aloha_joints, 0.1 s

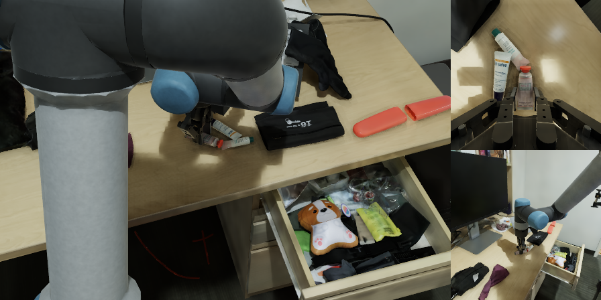R joints -210 -66 119 -143 -90 107, 508 -138 24, 0 0 -100, -69 73 0, 24. Camera -194 32 851, 60 -19 -78, -30 -95 0
[-3.663, -1.149, 2.075, -2.497, -1.571, 1.866, 0.28]

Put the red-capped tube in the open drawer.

[-3.663, -1.153, 2.074, -2.491, -1.571, 1.862, 0.00]
